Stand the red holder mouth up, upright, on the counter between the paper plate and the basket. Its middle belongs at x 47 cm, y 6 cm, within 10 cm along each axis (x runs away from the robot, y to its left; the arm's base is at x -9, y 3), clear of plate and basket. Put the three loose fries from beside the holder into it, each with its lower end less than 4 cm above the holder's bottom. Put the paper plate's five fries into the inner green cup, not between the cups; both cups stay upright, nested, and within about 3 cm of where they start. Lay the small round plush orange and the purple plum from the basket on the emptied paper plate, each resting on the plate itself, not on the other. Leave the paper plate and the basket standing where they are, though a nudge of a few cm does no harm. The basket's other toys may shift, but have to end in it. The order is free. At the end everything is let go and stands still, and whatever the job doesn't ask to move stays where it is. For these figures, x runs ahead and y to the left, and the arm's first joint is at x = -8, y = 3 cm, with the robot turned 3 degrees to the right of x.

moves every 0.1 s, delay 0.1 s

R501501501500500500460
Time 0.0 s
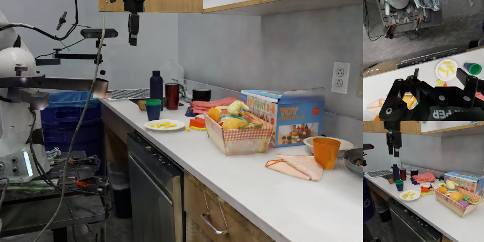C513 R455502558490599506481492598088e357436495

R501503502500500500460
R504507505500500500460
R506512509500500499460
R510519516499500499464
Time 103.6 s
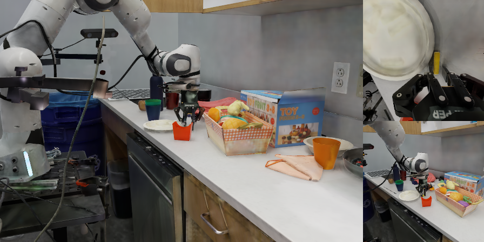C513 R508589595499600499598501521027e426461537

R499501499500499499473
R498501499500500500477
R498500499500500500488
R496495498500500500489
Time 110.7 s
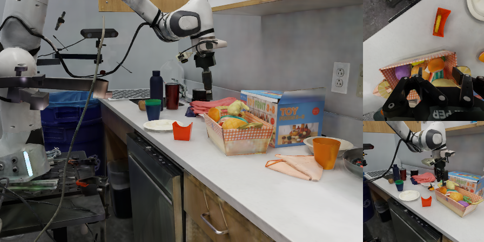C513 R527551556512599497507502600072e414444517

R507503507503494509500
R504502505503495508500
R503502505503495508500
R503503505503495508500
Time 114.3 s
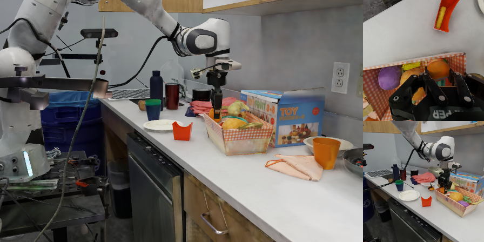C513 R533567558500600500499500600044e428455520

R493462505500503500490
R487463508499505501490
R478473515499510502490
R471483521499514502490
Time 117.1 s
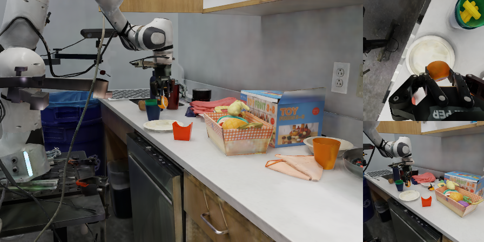C513 R479565610499600501563500577044e407445530

R490535510498509499490
R493532507499508499490
R496525505499506499490
R498520503499505498490
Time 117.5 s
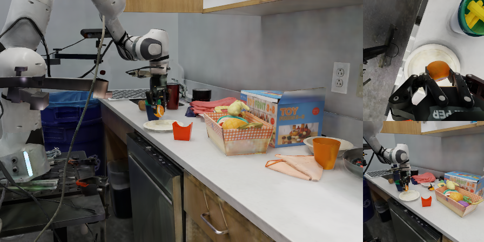C513 R475575614499600501569500572044e409448535

R499515501498504498490
R500513500498503499490
R500511499498502499490
R501511499
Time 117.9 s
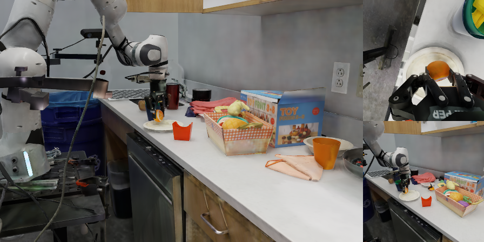C513 R474581614499600501571500571044e411450537

R501510499
R502510499
R502509499499502498490
R502507499499502498490
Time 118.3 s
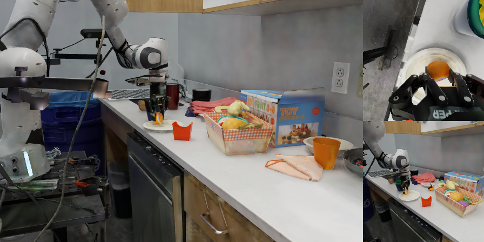C513 R474583614499600501571500571044e412451538

R501504498498502499490
R501502498
R501500498
R501500498
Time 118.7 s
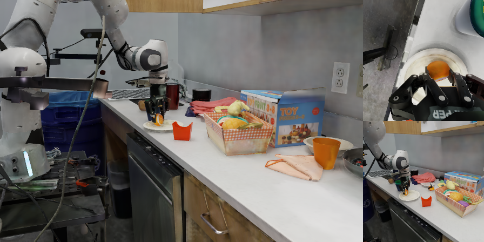C513 R474584615499600501571500571044e412452538

R501500498
R501500498
R501500498
R501500498
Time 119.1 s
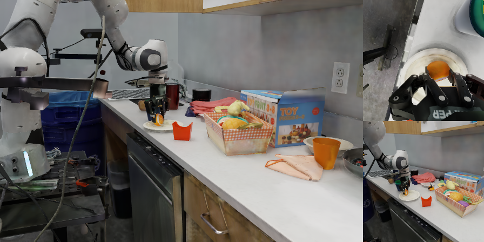C513 R474584614500600500572500570044e412452538

hold
hold
hold
hold
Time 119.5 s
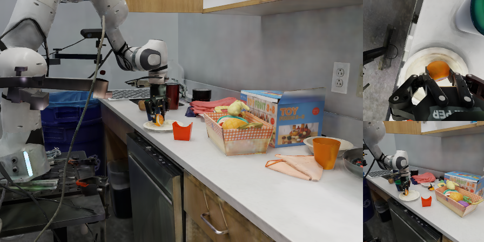C513 R474585614500600499572500569044e412452539

hold
hold
hold
hold
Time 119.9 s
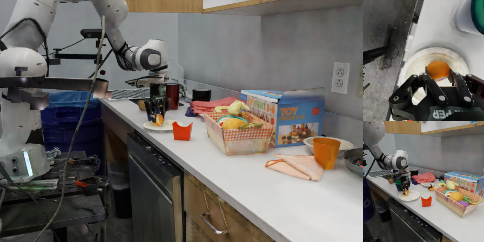C513 R474584614500600499572501569044e412452539

hold
hold
R500500501500500500529
R500500501500500500529
R500500501501500500529
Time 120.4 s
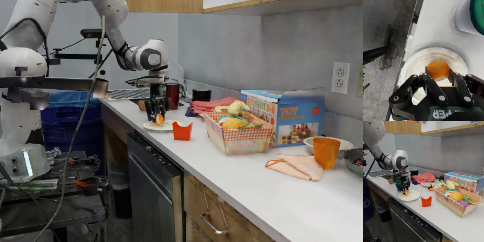C513 R474584614500600499572501569048e412452539

R500500500500500500520
R501494499500500500510
R501489498
R504473494
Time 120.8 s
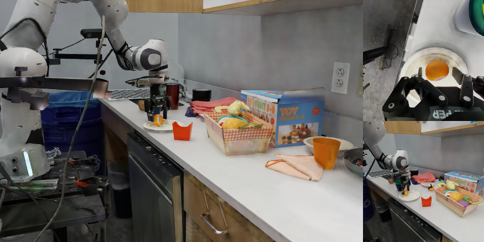C513 R475584614500600499572501569072e411451538

R507459489
R511444481
R513435475500501501500
R517438467
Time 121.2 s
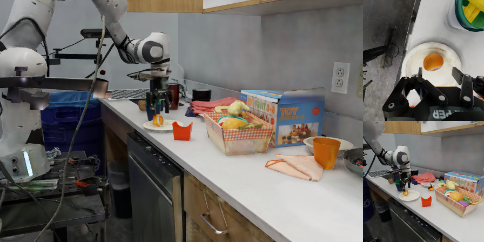C513 R478575613500600498573501568072e410449536

R520445462
R522464459501500502500
R522480458501500503500
R516491467501500503500
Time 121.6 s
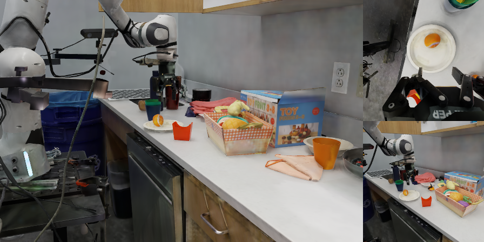C513 R486560602501600496574502567072e407444529

R516497469502499503500
R517498469502499503500
R518498469502499503500
R521498466502499503500
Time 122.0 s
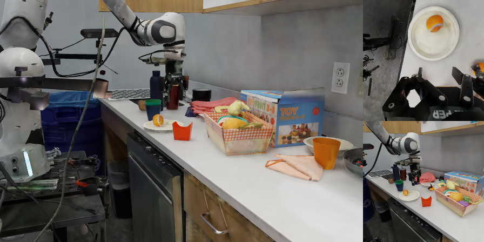C513 R493559592500600495575503566072e408444526

R523497465502500503500
R524497465502500503500
R526498465502499503516
R527500465502499503516
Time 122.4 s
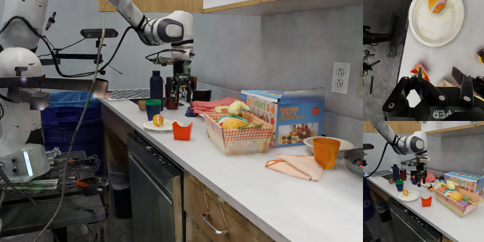C513 R501558580498600495576505565074e410444524

R527501466502499503512
R520502476502499502500
R520502477502499502500
R522501475503499502500
